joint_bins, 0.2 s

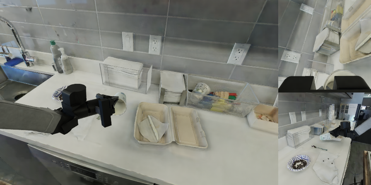R joints -11 100 48 40 25 73, 486 -128 148, 79 -58 -19, -36 -20 -91, 5. Camera 53 -374 564, 75 24 -62, 32 -95 2

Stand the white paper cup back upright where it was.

126 130 144 112 112 100 10
